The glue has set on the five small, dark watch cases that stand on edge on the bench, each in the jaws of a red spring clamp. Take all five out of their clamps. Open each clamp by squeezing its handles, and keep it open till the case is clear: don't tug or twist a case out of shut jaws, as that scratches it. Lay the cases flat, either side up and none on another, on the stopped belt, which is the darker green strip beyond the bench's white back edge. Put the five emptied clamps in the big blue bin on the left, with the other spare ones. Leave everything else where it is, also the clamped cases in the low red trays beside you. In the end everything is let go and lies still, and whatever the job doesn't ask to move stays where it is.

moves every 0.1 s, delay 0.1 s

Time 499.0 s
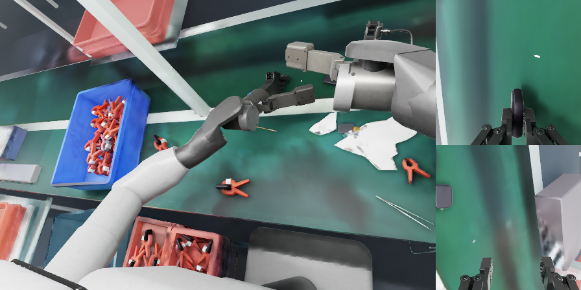C556 R523630356516562576527423557045e560558250 L473676380530562573489578438012e383628293

L498501492500500500511
L495501485
L492499480
L491494479
L492476479
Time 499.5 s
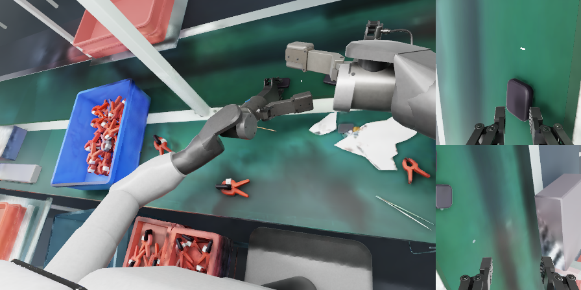C556 R523630356516562576527423557045e560558250 L471674373529562573489578439023e378628292

L493461480
L485461472494503497540
L476472461487506496540e461490494
L465489455482504497536e458496485
L463501449478502496518
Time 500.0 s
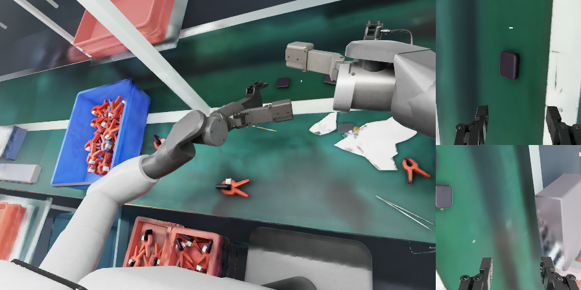C556 R523630356516562576527423557045e560558250 L461661355536573559488566426065e363623289

L460507446477501496507
L459506448478500497500
L460506446478499497500
L460504447478499497500
L461503448479500498500
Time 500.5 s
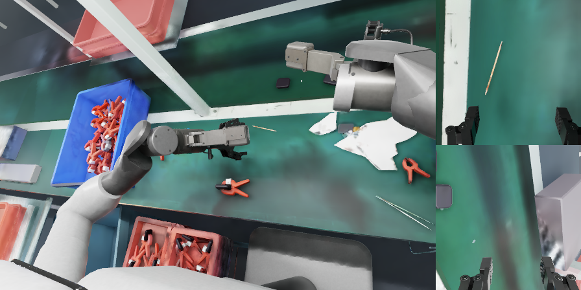C556 R523630356516562576527423557045e560558250 L441664325542588522490529405072e343619277

L461502450481500499500
L467502456485501500500
L473503464487501501500
L482502475491500501500e484480490
L487502484494500501500e489481495
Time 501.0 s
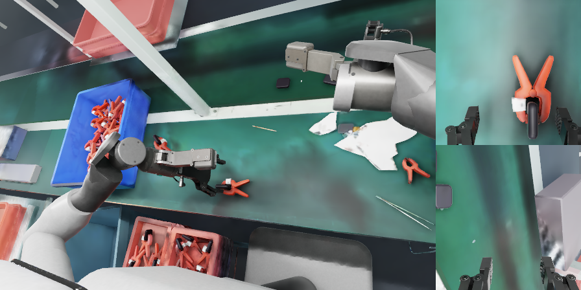C556 R523630356516562576527423557045e560558250 L427665304543590497489502401072e331612266

L492501493
L498500499
hold
hold
hold
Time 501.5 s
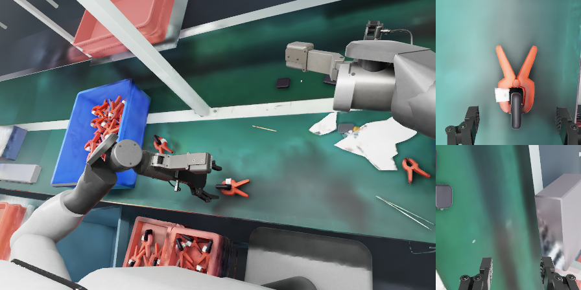C556 R523630356516562576527423557045e560558250 L425665302542591495489500401072e330610266

L506506499
L513511498
L521519496500500500494
L527524496500500500494
L528524494499501500491
L525522495499501500494e518515512
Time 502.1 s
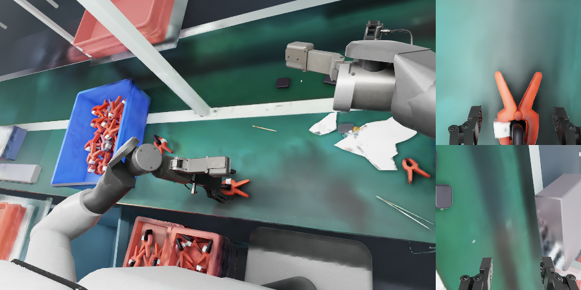C556 R523630356516562576527423557045e560558250 L435674301541591495488500401065e335617269

L518516497500500500494e512509508
L512511498
L506505499500500500480
L502502500500500500481
L500501501500500500460
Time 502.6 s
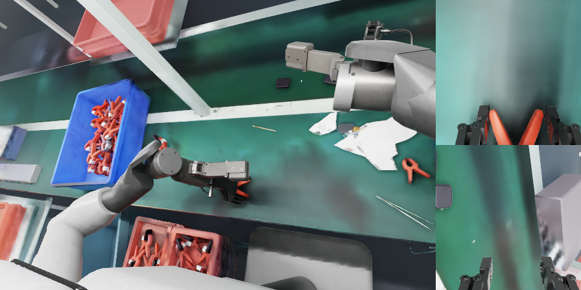C556 R523630356516562576527423557045e560558250 L441679300541591495488500401045e340621272

L500501501500500500460
L501500501500500500467
L501500500500500500478
L502493500500500500478
L504486500500500500478
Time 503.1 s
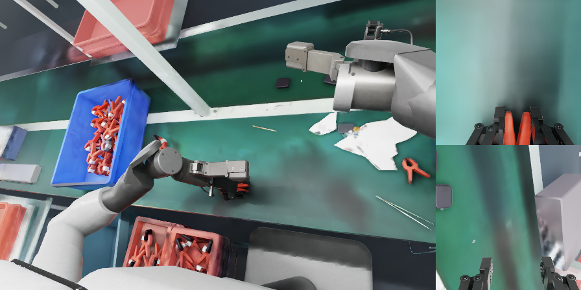C556 R523630356516562576527423557045e560558250 L441679300541591495488500401024e340621273

L508474500
L510467500
L505464501
L500465502
L497475504
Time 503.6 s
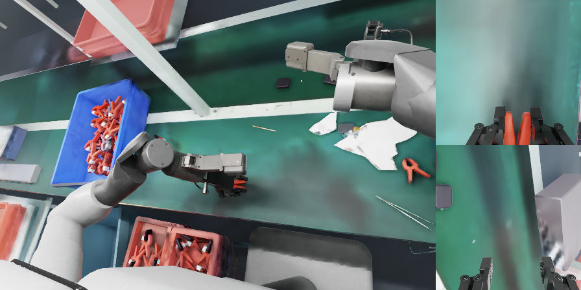C556 R523630356516562576527423557045e560558250 L443664300541591494488499401024e342617278

L497483504e494483507
L498492502e495486504
L498497503
hold
hold
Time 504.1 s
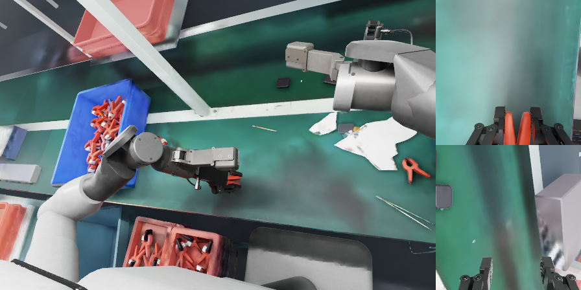C556 R523630356516562576527423557045e560558250 L442659300542591495488500401024e339612279

hold
R492503496498499501500 L490499505500499499490
R484506492496498502500 L480497509500498498490
R471511485494495504500 L465495517499496498490
R462515481492493506500 L454493521498496497490
R451520475489492508500 L441491528498492497490e465462462
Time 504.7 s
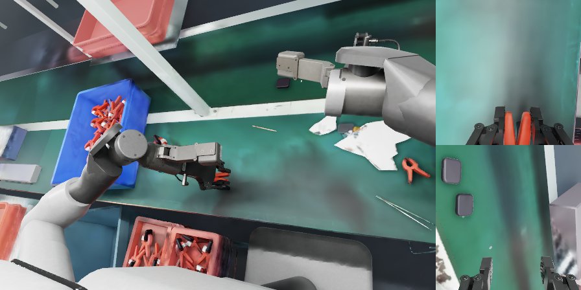C556 R513635351508570571528430565045e559558252 L430657306546589495490499400024e331605271

R446522472487491508500 L434490530498488498490e469457460
R443523469487490509500 L431488532499485500490
R444522469487490509500 L432487530498483501490
R444522468487490509500 L431486530499480501490
R444521468487490510500e492514518 L431486530499478502490
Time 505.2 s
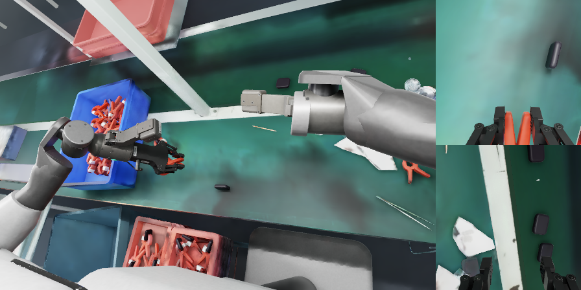C556 R485647335485584552525452584045e555560259 L398650320549587504517495402024e320585253

R444521466486491510500e491518520 L430486529499476503490
R444520467486492510500 L432486529500474502490
R443519467487492510500 L430488528501473502490e502466480
R444519466487493510500 L430489527502473502490e503471484
R446518466487494510500 L429493526502474502490
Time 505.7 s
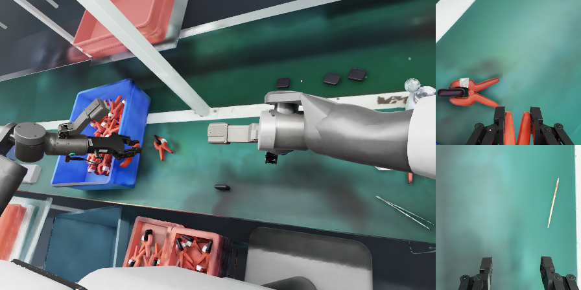C556 R456657316463589526518479596045e548568269 L363642335540588526560497420024e319570242

R448517467487494509500e482530520 L430495525503474501490
R455515472489495508500e484529517 L430497525504474499490
R462513476491497507500 L430499524505475498490
R474508484494498504500 L439502520505478499490
R483505490496499502500 L449503516505481499490
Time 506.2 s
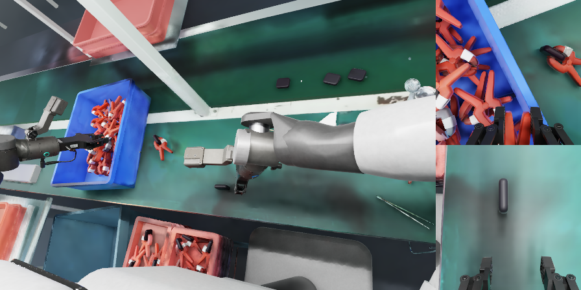C556 R435664302451587507512499599045e541578277 L328641347524585547589500454024e319566238

R492502497 L466503510504488498490
R497501499 L477503506502492499490
L490502504501496499490
L498501501
hold
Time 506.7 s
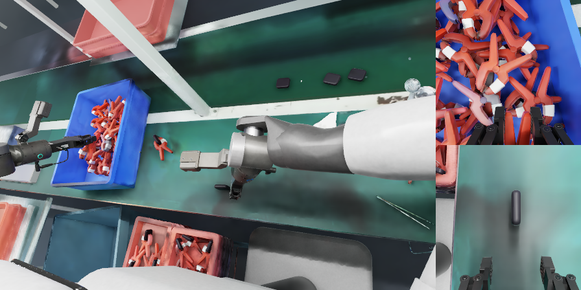C556 R433665301450587505512501599045e538580279 L318642350519582554594500466024e319567238

hold
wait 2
R494504502 L501507501
R488507503 L500514501
R481513503500501500492 L500524500
R476517505501501500492 L500531499
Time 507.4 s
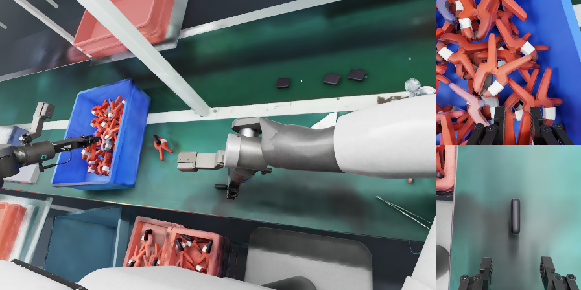C556 R429668303451587506513500599043e534582281 L318647351519582555594500466024e319569239

R477519503500501500489 L501532498
R480519503500501501492 L500529498
R487515502500500500493 L500522499499500501518
R493512500 L500516498499500501518
R497506501500500500470e497509500 L500508499500500500540
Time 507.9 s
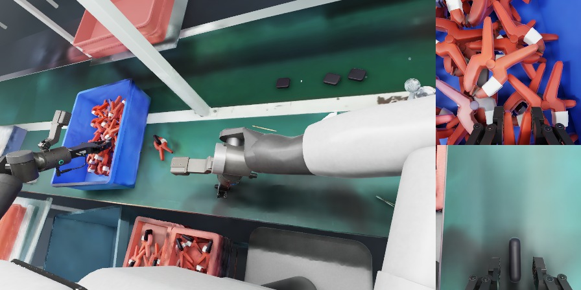C556 R419675304450586507514500599029e526589284 L318658351519582554594501466039e318572242

R500504500500500500471e501508499 L499505499500500500534
R500501500499500500485 L499502499500500500521
R501501501500500500491 L500502499499500500505
R502491503500500500491 L499492499
R502482506500500500491 L500482500
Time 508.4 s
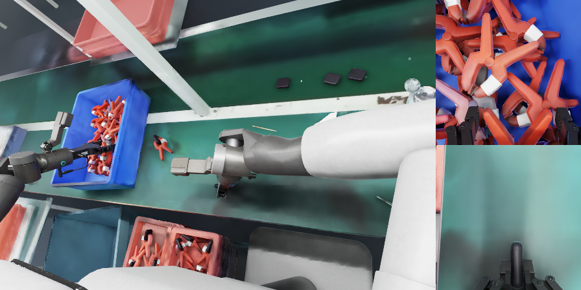C556 R420675304450587506514500599011e526589284 L318659350520582553594500466072e318571242

R501469511 L499468501
R502463512 L500460501
R501468511 L499467502
R501478507e503493499 L499477501
R501490503e502499499 L500489500
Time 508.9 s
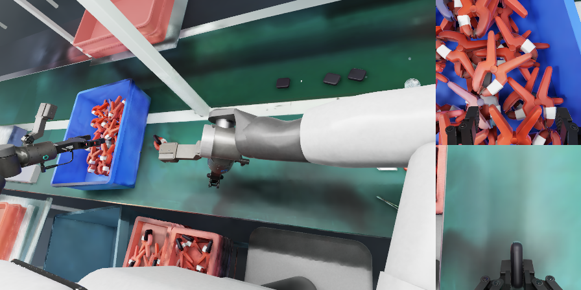C556 R420661308450587507514500599011e527583284 L318644350520582553594500466072e319568239

R500496501 L499495501
hold
hold
R507500506502501498491 L509497497500497500500
R513500513504502496491 L517495494500494500500
R524500525508504494491 L531494489500492500500
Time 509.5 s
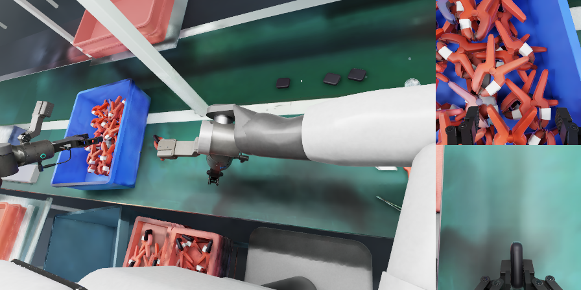C556 R422660311452587510515497599011e529582283 L321642350517582555596500471072e319566236

R532501533510506492491 L539493486500489500500
R540501541512507491491 L546494484501489499500
R544500546514507490491 L547494484502490498500
R548500548515508489491 L549498483501489497500
R548500548514509489491 L550500483501488496500
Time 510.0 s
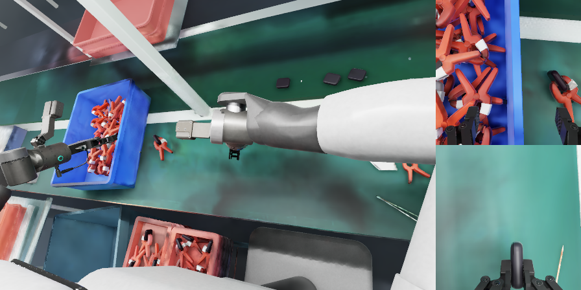C556 R442660333469588536524471593011e533578281 L343640343506581559600497494072e320564231

R549501548514509489491 L551511484501485494500
R549501548514508489491 L550520485500482493500
R549502547514508489491 L544536488495482496500
R549503547514509489491 L535546494491482499500
R549506545514509489491 L526544500491486501500
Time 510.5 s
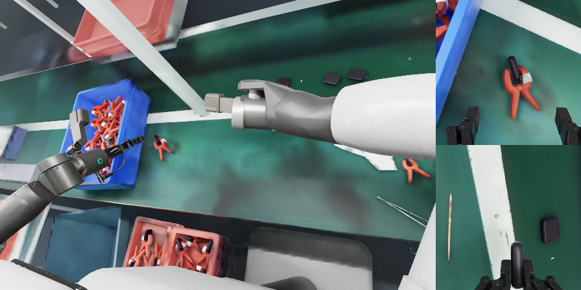C556 R467661358493579561529443577011e534578281 L363652338490583555595492529072e319574241

R548507543514509488491 L518539503492489504500
R539508535512508490491 L510527504494492504500
R532507529510507492491 L510519502496495502500
R522506519507505494491 L503509501498497501500
R515504513504504496491 L502504500
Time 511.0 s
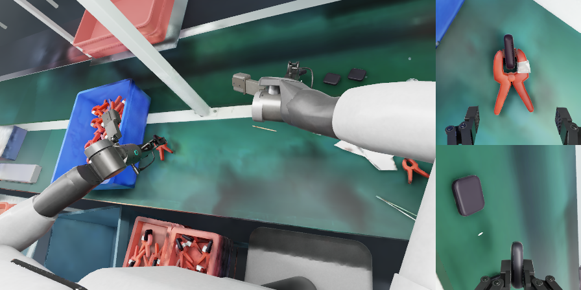C556 R486663376514564576527424559011e532583282 L368664339479587545591500542072e321591258

R507503506502502498491e495498503
R503501502e497495501
hold
hold
hold
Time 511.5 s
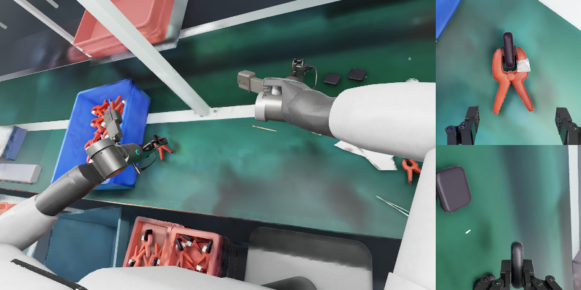C556 R487664377517562577527422557011e530584283 L368665339479587545591500542072e322592259

hold
R500507500 L500506500500498500500
R500514500 L499512500500496500500
R501522499 L497521499500495501493
R501525500 L496526499500494501493
R501521500 L498527498499496500491
R501515499 L498524499499498500494
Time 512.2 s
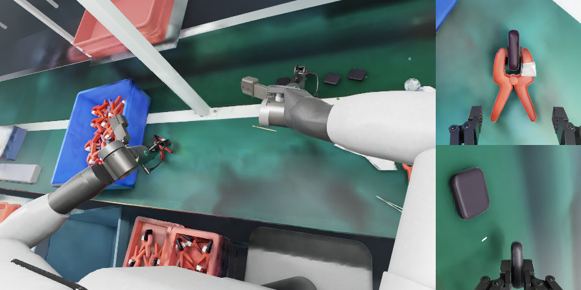C556 R487673377516562577527422557011e529588283 L367674340475586544587500549064e323596261

R501507500500500500514 L498517499499499500495
R500504500500499500514 L499513499
R499501493500499500510 L499507500500500500480
R498501485 L500504499500500500481
R496497480 L499502499500500501460
